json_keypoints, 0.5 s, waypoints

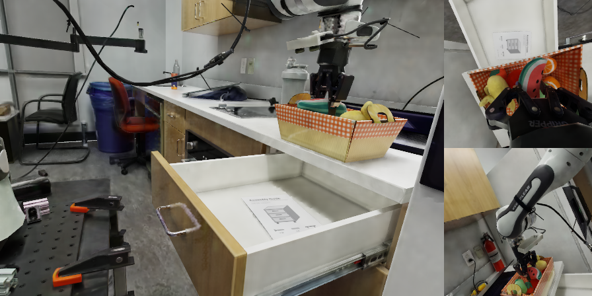R 717 51 96, 0 0 -100, 14 99 0, 50. Camera 214 -472 177, 38 88 -28, 92 -38 6
{"arm": {"points": [716.4, 51.0, 216.1, 711.9, 16.4, 96.0, 721.6, 85.9, 96.1]}}

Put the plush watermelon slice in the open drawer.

{"arm": {"points": [717.5, 51.7, 218.4, 714.9, 36.9, 98.4, 719.0, 66.4, 98.4]}}
